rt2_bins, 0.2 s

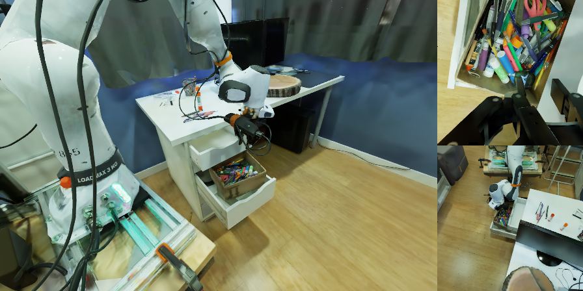R 533 -89 -44, 2 18 -98, 1 98 18, 36. Camera -40 -475 431, 59 57 -57, 66 -75 -7

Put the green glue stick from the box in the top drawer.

0 132 119 120 115 129 152 183
